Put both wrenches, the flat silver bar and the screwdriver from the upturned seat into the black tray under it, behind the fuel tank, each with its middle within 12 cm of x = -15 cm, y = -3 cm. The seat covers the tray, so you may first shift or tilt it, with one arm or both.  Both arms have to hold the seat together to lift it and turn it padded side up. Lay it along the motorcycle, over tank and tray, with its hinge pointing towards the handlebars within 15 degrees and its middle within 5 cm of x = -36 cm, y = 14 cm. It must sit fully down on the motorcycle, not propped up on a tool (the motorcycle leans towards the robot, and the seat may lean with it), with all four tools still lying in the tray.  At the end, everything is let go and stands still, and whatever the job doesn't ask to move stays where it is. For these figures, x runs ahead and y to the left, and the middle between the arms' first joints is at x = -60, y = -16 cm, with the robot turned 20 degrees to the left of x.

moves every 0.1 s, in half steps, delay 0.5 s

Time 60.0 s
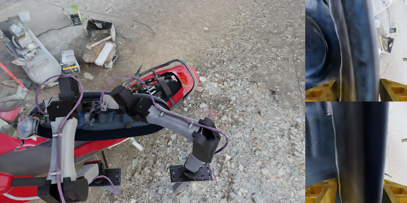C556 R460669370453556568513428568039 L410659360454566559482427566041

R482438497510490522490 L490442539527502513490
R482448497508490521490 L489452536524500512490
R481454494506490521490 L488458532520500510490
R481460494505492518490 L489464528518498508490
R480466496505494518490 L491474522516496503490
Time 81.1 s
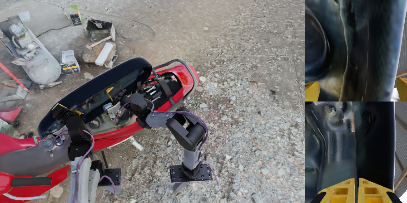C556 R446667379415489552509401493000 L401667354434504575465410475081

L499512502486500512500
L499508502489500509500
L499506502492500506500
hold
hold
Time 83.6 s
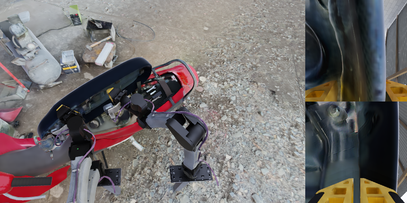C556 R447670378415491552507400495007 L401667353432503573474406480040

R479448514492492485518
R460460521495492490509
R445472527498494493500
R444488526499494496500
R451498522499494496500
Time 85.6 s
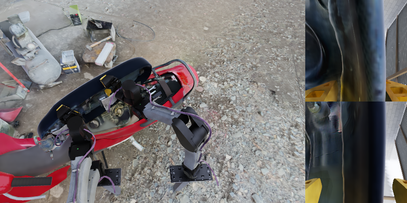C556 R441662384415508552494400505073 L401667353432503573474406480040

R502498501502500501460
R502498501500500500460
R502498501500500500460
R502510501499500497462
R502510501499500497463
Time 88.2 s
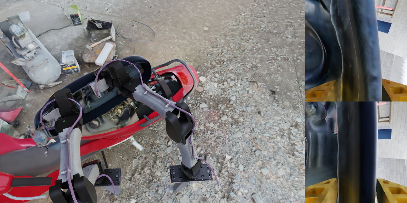C556 R433659394420536549476407529037 L392666365434538565457410508040

R502364526540506533490 L498346541550512528490
R503366524540506533490 L498346541550512526490
R503366524540506533490 L498348539550512526490
R502368521538506533490 L499348537550512526490
R502368521538506533490 L501348538550512526490
R502370520538506533490 L501348536549512526490
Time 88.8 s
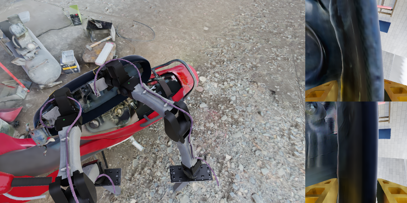C556 R432659395420535549477407529036 L391666366434537565458410508039

R503372518538506533490 L502348534549510526490
R502372515538504533490 L501350530549510526490
R500374513536502532490 L500350525549508524490
R499376510536502532490 L500352521547506523490
R494382505534500532490 L498354512545504523490
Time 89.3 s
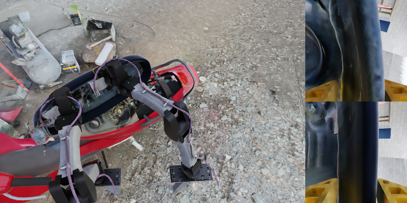C556 R432659396421535550477407529036 L390665367434536566458409508039

R493392502533498529490 L498368508541502521490
R494408500528498525490 L498386506537502516490
R495422496524498522490 L501406504534502511490
R495434494521498519490 L501422503531500508490
R495442494520498517490 L501434503530500505490
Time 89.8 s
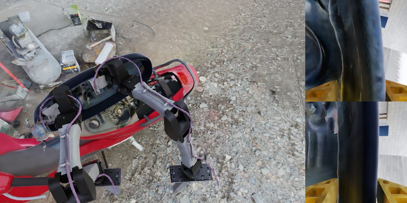C556 R433656398421532553479406526036 L391662371436532570461408506039

R494446494518498516490 L502440501530500505490
R493450496518498516490 L500442500528500505490
R493452496516498516490 L500444500528500505490
R492456498516498516490 L499448504526500504490
R491462501514498515490 L498454506524500503490
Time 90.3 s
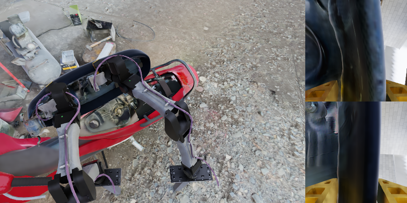C556 R433650399420525555484404522036 L390655372435525572466406503039

R491468503512498514490 L498458508522500505490
R489470503512498516490 L497458510522500505490
R489470503512498516490 L497458510522498505490
R489468503512498516490 L497458510522498505490
R488468505510498514490 L495458509522498505490
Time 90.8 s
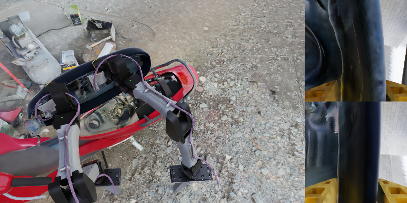C556 R433647398420523555485403519036 L391652371435523573467406500039

R488468505510498514490 L496458507522498505490
R489466503510498514490 L496458507522498505490
R479474519510498514490 L486466523522498505490
R473480533510498514490 L478472535522498505490
R469486538510498514490 L476480543522498505490
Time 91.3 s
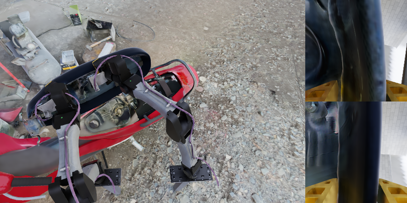C556 R433648398420523555485403518036 L391652371435523573467406500039

R465492546510498516490 L472486550522498505490
R465498539510496516490 L472490542522498505490
R465500533510496516490 L473490533523496505490
R465498525512496516490 L476490522523496505490
R466502521512496516490 L476494517525496506490
R467510517512494516490 L477502514525494506490
R467524517510494516490 L479514512522496505490
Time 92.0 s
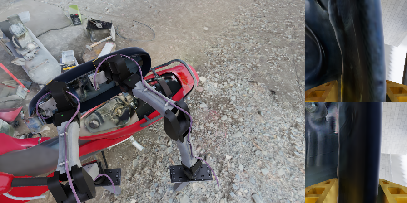C556 R433649401421523556485403518036 L390654375437524574466406501039

R471542514502496513490 L482532511516496503490
R473554512499496510490 L484544510513496500490
R479564508494496506490 L488554505506496495490
R484572503486498504490 L496560501502498494490
R495576496486498504490 L505560491499498496490
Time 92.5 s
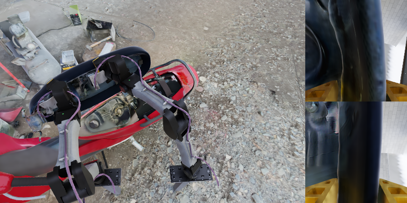C556 R432650403421521557486402515036 L389655377437521574467406498039

R504578487486500506490 L514560483499498497490
R519576474490500512490 L523552467503496505490
R530572465493498515490 L532544458505496510490
R537570457498498518490 L538542451510496514490
R538568453500498521490 L541540450512496516490
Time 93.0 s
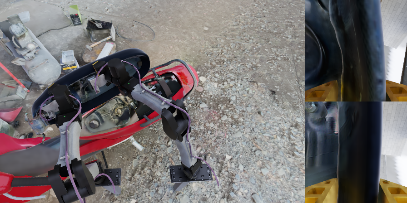C556 R431655402420519556485402512036 L388662376436523573464407498039

R537570455502498521490 L538542451511496518490
R537568455504498522490 L538540453509498518490
R537570455504496522490 L537542455507498519490
R538572453504496522490 L538546453505496518490
R538572453507494523490 L538548453504494520490
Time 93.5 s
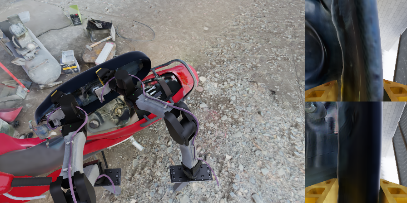C556 R435657394417504556493400498036 L393665368431516571467406488039

R536572451510492522490 L537552449505492518490
R520564469504494514490 L520552462500492515490
R503558484496492507490 L505548478493492510490
R490552497491492503490 L494546492489492507490
R487552500491492501490 L495544496487492507490
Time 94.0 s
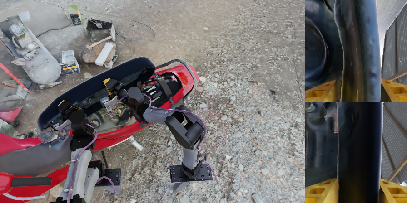C556 R445661384418483555508402482036 L402666358430501572476406477039

R487552500491492501490 L493544496487492507490
R487552500489492501490 L493544496487492507490
R487550500489492501490 L492544498487492507490
R487548502489494501490 L494542498487494507490
R487548502487494500490 L494542500486494506490
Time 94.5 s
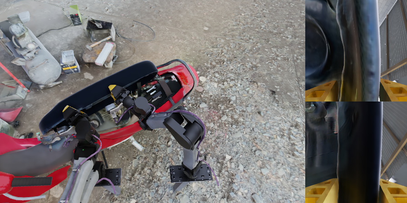C556 R450663379419474553515404475035 L407667353431493572479406471039

R486548504488494498490 L494542500486494506490
R488548505488494498490 L494542500484494503490
R488548505488494498490 L493542502484494503490
R486546504486494498490 L493540502484494503490
R486546504486494498490 L493540502482494503490
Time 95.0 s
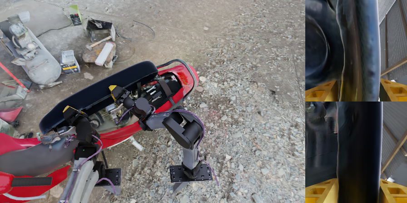C556 R450663379420472552516405474035 L407667353431492572480407470039

R487546507486494498490 L494538500484494503490
R487546507486494498490 L494534500484494503490
R487546507484494497490 L494534500484494503490
R486548504484494497490 L494534500482496503490
R488546505484494497490 L493534502482496503490
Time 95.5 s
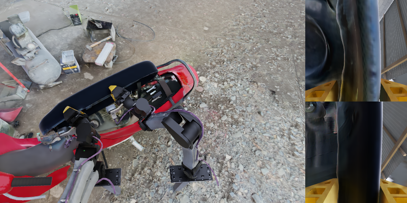C556 R450663378420470552517405473035 L407667352431490571481407468039

R487546507484494497490 L495534503482496503490
R485526508484496497490 L493512502482496503490
R481504507484494497490 L491490503482496503490
R478484510484496497490 L486470506482496503490
R476466516485496495490 L481452509482496503490
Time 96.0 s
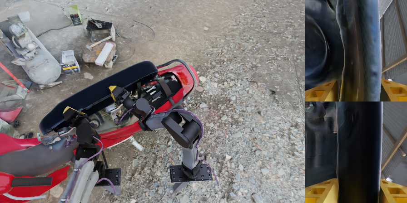C556 R450663378420470552517406472035 L407667352431489571482407467039

R471448518487496496490 L476436511484496503490
R466432514490494497490 L472424508488496505490
R464436514494494500490 L470426507493496508490
R465440512497494503490 L471430506498496512490
R473452506500496506490 L477440501502496513490
R479462502503496509490 L482448497504496514490
R482474497505496512490 L486460491504494514490
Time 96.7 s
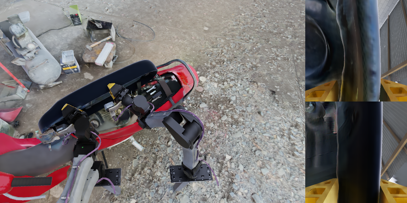C556 R448662381419475554515404477035 L405666355430496572478406474039

R482484497505496512490 L486470491504494514490
R485498495505496512490 L487486489504494514490
R485514495505496512490 L487502489505494512490
R486534491503494509490 L490520486505492512490
R488552490502496507490 L492538485501492509490
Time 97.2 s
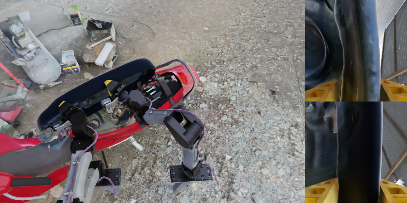C556 R445661384418481555511402481035 L402665358431501573476405478038

R498562480499496504490 L499546477496492507490
R506572473496496501490 L508554469491492503490
R504570480492496498490 L506550475485494502490
R497568491487496496490 L500548485481494500490
R491564501482496492490 L495544496479494500490
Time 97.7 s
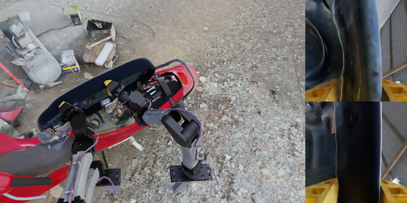C556 R444661384419475554515404478036 L402666357431494572480406473038

R489564503480496491490 L494542498477494499490
R489564503480496491490 L494542498477494499490
R488564505480496491490 L492542498477494499490
R488562505480496491490 L492542500477494499490
R488562505480494490490 L492542500477494499490
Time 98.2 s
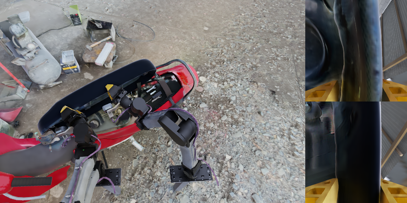C556 R446662379420467551520407470036 L403667353431487571482408466037

R487562507480494490490 L492542500477494499490
R487562507480496490490 L492542500477494499490
R480552517470496482490 L486536510472496495490
R474544530460496475490 L479530521468498490490
R466532542451498468490 L474516530464502487490
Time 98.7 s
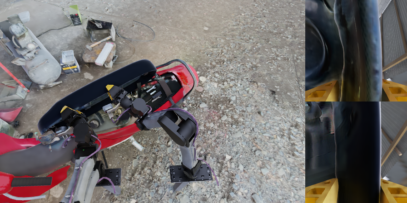C556 R447662379421466551520407470036 L404667353431487571482408466037

R461524551445498462490 L469506538463504484490
R461516551441500461490 L470498541465506485490
R466510548442500459490 L472494542467506485490
R464496549442500457490 L472482543467506483490
R464484556440502458490 L472466548469508484490
R470468547448500465490 L479446541478510491490
R478450537461500477467 L487426536488512498490
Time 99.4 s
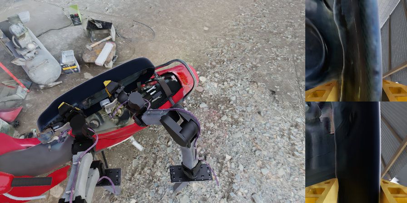C556 R443660384419477554514403480036 L400666358431497573477406474037

R490428526476500488468 L496398526498512506490
R495404522488502498469 L501372523505512510490
R498390520496502505490 L499356525512512514490
R496376520503502509490 L495342528519512519490
R490376524510500514490 L489344534524512522490
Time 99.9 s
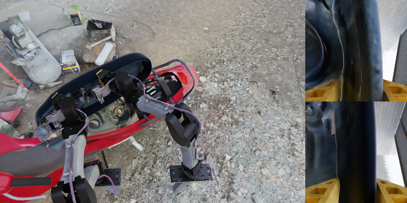C556 R435657394418510557493400507032 L392665367432519571464407491037

R487374527517500518490 L485346541530510524490
R487384529521500519490 L485356541535510523490
R487392529525498520490 L485364541536510524490
R493390523526498523490 L492362531538508525490
R499386516528498525490 L500356525540508527490
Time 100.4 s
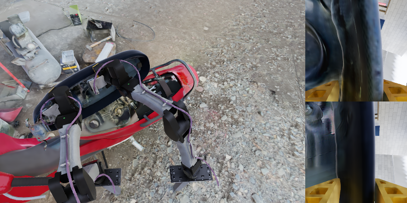C556 R431655399420526555484404521031 L389663371434531568458409502037

R504384514528500525490 L506350521540510527490
R506382514528500525490 L507348517542508528490
R506382514528500525490 L507348517540508527490
R506382514528500525490 L507348517540510527490
R507382513528500525490 L505348516540508527490
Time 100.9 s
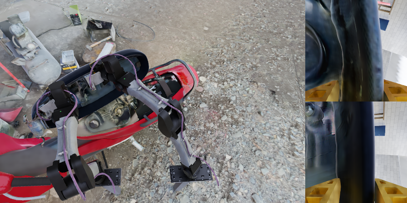C556 R427656403421530553480405525031 L385664375435535568457410505037

R507382513528500525490 L507348517542508528490
R507382513528500525490 L509348518542510528490
R507384513528500525490 L503350516540508527490
R505384512528500525490 L504356514540508525490
R505390510529500522490 L505368512540506521490
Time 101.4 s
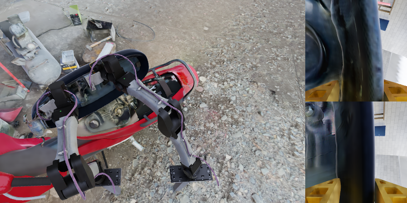C556 R427656403421530553480405525031 L385664376435535568457410505037

R504398508530500518490 L505386510539504516490
R505408504529500513490 L504402508538504512490
R507416498528500511490 L504418508537502508490
R508418496526500510490 L504426508536502505490
R508422494524500510490 L503432509537502503490
R508426494522500511490 L501438511535500503490
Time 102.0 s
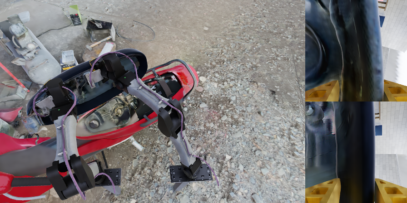C556 R427652405420526554486404525031 L385657377435530570464407506037

R506434494518500510490 L500442513532500504490
R506442495513500511490 L498446514530502505490
R506444494513500512490 L496446513527500506490
R506448495511500512490 L496446513527500508490
R504450495508500513490 L494446511524500510490
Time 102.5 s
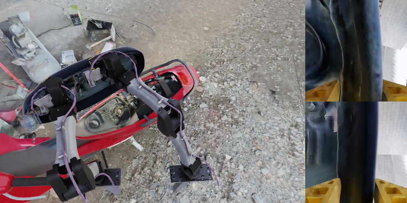C556 R426650406419523554487403521030 L385653376434526571466406503036

R504450495508500513490 L494446511524500510490
R506468494508500513490 L497464510524500510490
R509488492508500513490 L500482508524500510490
R509500492508500513490 L500494508524500510490
R507512492509500511490 L498506508524498510490
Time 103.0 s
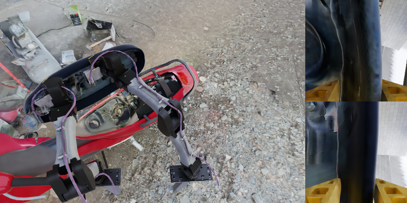C556 R427648406419522555486403518030 L386652376435526572464407501035

R501514496507498511490 L492510506524498510490
R499512497507498511490 L490506505522496509490
R499510497505498512490 L490504505522496511490
R497520497503498511490 L491512508520496510490
R496546501500498508490 L491536508517498507490
R495572503494498506490 L491560508511498506490
R495592503490500505490 L493580508506498502490
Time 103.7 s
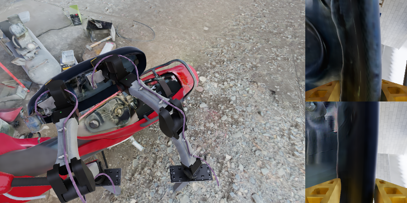C556 R428652405420521556486402516030 L387657377436525573463407500035

R498612506482502503490 L498594508499500502490
R507610504482502505490 L507588504
R514608502479504506490 L515582500495502503490
R526602489484504510490 L528572486498502508490
R538598478488502513490 L541564471500502513490
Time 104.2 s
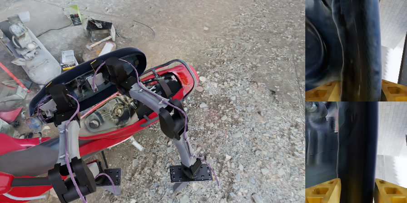C556 R428654404419517556486402511030 L386660376435521573464407495035

R549594463492500518490 L552560455503502516490
R554592456496500520490 L555558450507502519490
R555590452497502522490 L555558450504502520490
R555592452497502522490 L553562452502502520490
R553594452498500520490 L550566453497500516490
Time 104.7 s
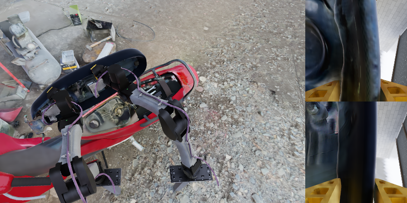C556 R428657399417509555489401500030 L386664373431515571465407486035

R551596451500500521490 L548570454493498517490
R552600447502498521490 L547576452489496515490
R553602443504498522490 L545580451489494515490
R541596463497498516490 L529576469484494512490
R523586480491498508490 L512572487480494510490
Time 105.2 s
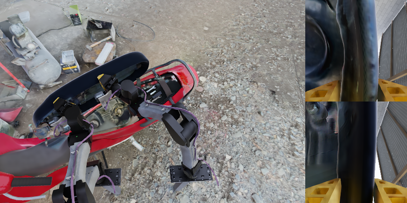C556 R437658389416488553504402483030 L395665361429499570474407472034

R508578494486498504490 L498566499477494507490
R506578495485498502490 L497566503477496507490
R506578495485498502490 L497566503477496507490
R506578495485498502490 L497566503477496507490
R505576497485496502490 L495564503477496507490
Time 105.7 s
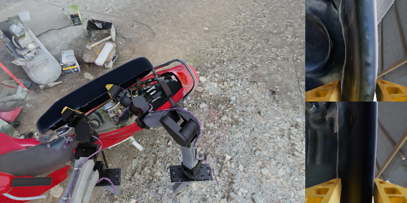C556 R446662380418470550516406470029 L405667352428489569480408465033

R503572499484496499490 L495564503477496505490
R502572501484496499490 L496564505477496505490
R502572501484496499490 L496564505475496505490
R502570501482496497490 L496564505475498505490
R500568500482496497490 L496564507475498505490
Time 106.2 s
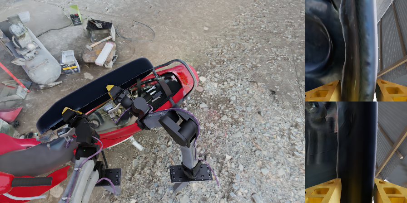C556 R447663379419468550517407469029 L405667352428488569481409464033

R499570502481496494490 L496564507475498505490
R499570502481496494490 L496564507475498505490
R499570502481496494521 L496564507475498505490
R499570502481496494521 L496564507475498505490
R499568502481496494519 L496564507475498505490
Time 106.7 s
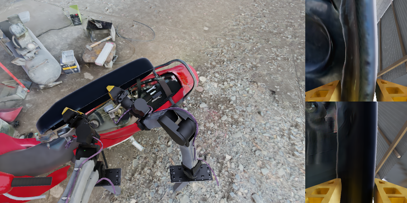C556 R447663379420466549519407468029 L405667352428488568481409464033

R493584508474496488500 L496564507475498505490
R488584513475496486500 L496562507475498505490
R485584514474496483500 L496558505478498504490
R483582515475498480500 L496556505476498503490
R483562514481498479522 L496556505476498503490
R483536514487500481522 L496556505476498503490
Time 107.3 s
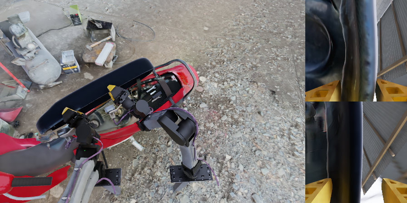C556 R449660377422461548524410465050 L405667351428487568481409464033

R507538498489500482510 L496556505476498503490
R526546483491500482500 L496554505474498502490
R543550471489500482490 L496554507475498500490
R552520468493500487491 L496554507475498500490
R545492470492498491475 L496554507475496500490
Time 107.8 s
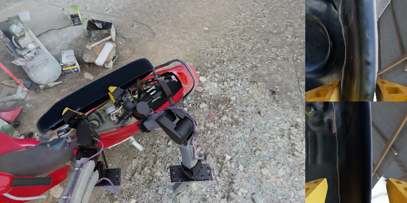C556 R449664377421461548525409469066 L405667351428486568482409462032

R536484473488496490479 L496554505475496500490
R519496479478494485469 L496554505475496500490
R509520484468492475480 L498554506475498500490
R502540488460492468468 L498554506475498500490
R500556487457492463478 L498554506475498500490
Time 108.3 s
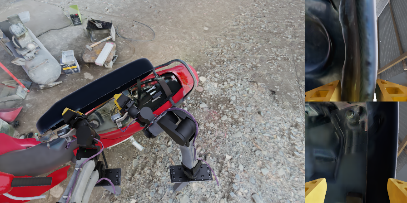C556 R455676373418474552516404476057 L405667351429485568483409462032

R497556491464492468494 L498554506475498500490
R496554492473494473500 L498554506475498500490
R494546494479494479500 L498554506475498500490
R496534492486494483500 L498554506475498500490
R498524493490494486500 L498554506475498500490
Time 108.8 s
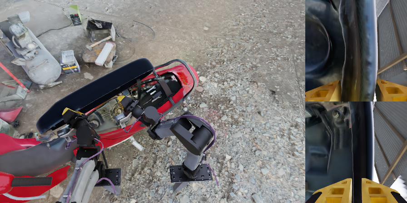C556 R460670369417479553515402485003 L405667351428485568483409462032

R499518491492494487500 L498554506475498500490
R498516493493496489500 L498554506475498500490
R499512496494496492500 L498554506473498500490
R499516497494498492500 L498554506473498500490
R498516499496498492500 L498554506473498500490
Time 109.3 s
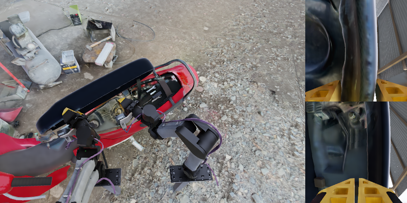C556 R460675369416491553507400495000 L405667351428485568483409462032

R499508502 L498552506475498500490
L498552506475498500490
R501494503 L498552506475498500490
R501492503 L498552506475498500490
R501492503 L498552506475498500490
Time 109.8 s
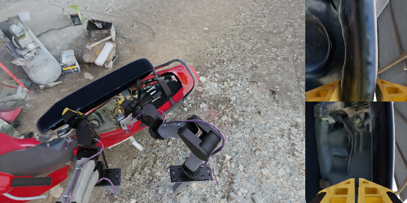C556 R460677368414496551503400498000 L405667351428484568483409462032

R499492502 L498552506475498500490
R499492502 L498552506475498500490
R499494502 L498552506475498500490
R499494502 L498552506473498500490
R500494500 L498552506473498500490
R500494500 L498552506473498500490
R500494500 L498552506473498500490
